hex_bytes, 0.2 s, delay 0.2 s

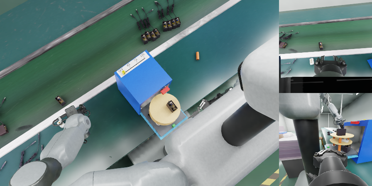R 264 1117 203, -86 24 -46, -47 0 88, 0. L -319 1156 260, -31 83 46, 85 2 53, 49. Camera 1242, 1 96 28, 100 -1 0

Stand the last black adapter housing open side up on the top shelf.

800800800800800800FFF83C7A687283983279C749
